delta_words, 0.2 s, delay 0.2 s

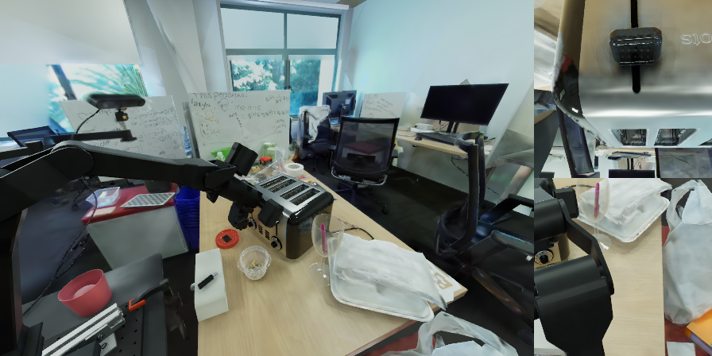R 1 317 440, 59 69 42, -58 0 82, 86. Camera 523, -2 44 90, 100 4 0

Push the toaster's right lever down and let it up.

done
